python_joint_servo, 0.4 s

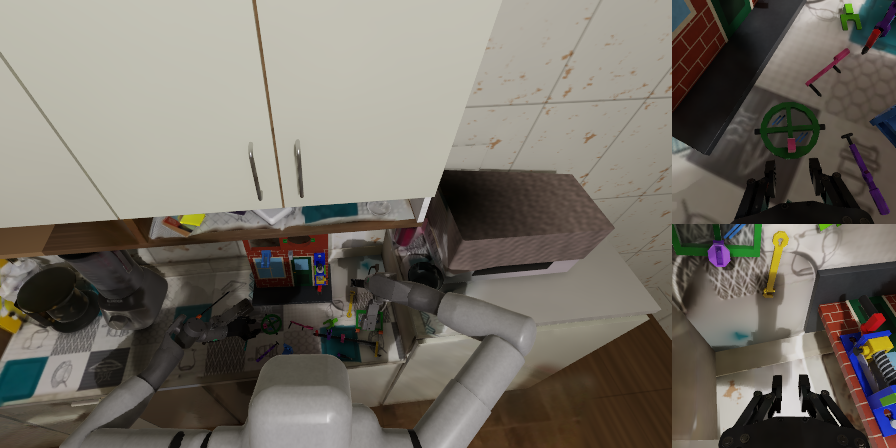R joints 112 43 -126 -102 -34 -14 35, 523 -135 180, 52 23 -83, -9 97 21, 17. L joints -10 67 30 -102 -39 26 -36, 420 225 55, 39 -59 -71, -84 -55 0, 34. Camera -78 -32 1231, 63 -2 -77, -1 -100 2
right.servo_j([1.951, 0.752, -2.193, -1.781, -0.585, -0.250, 0.605])
right.gripper.move(0.017)
left.servo_j([-0.176, 1.174, 0.532, -1.782, -0.674, 0.448, -0.624])
left.gripper.move(0.034)

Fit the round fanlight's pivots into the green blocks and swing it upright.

left.servo_j([-0.198, 1.135, 0.555, -1.762, -0.650, 0.456, -0.624])
left.gripper.move(0.033)
